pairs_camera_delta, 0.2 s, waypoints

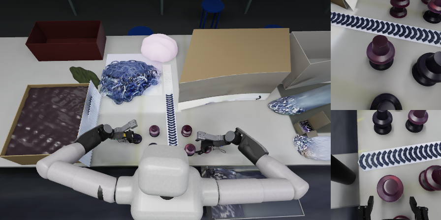R 201 227 1176, -61 31 73, 14 -86 49, 69. L -201 185 1278, 56 22 80, 34 82 -46, 37. Camera 1252, 2 -49 -87

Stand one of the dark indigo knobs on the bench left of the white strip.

R: position x=+0 y=-2 z=-1 rotation rx=+0.1 ry=+0.1 rz=+0.1 grip=+1 | L: position x=+0 y=+4 z=+5 rotation rx=-0.2 ry=-0.1 rz=+0.0 grip=-16
